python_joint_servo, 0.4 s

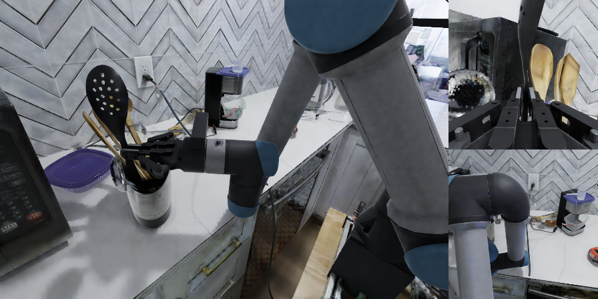R joints -161 -50 128 -258 -65 -7, 469 415 209, 72 70 0, 69 -71 12, 8. Camera 75 566 464, 57 -63 -53, -72 -70 6
arm.servo_j([-2.808, -0.879, 2.234, -4.498, -1.135, -0.115])
arm.gripper.move(0.008)

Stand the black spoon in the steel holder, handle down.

arm.servo_j([-2.806, -0.866, 2.231, -4.509, -1.144, -0.115])
arm.gripper.move(0.031)
